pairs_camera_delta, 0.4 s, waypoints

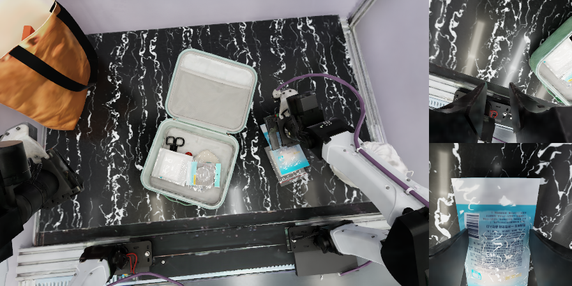R 217 -20 741, -12 -15 98, 95 -31 7, 74. L -317 85 514, -21 -23 95, 90 -43 9, 30. Camera 768, 0 -23 -97

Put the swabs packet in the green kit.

R: position x=-3 y=-9 z=-7 rotation rx=+1.8 ry=-0.7 rz=+0.0 grip=-41 | L: position x=+0 y=+0 z=+0 grip=+1
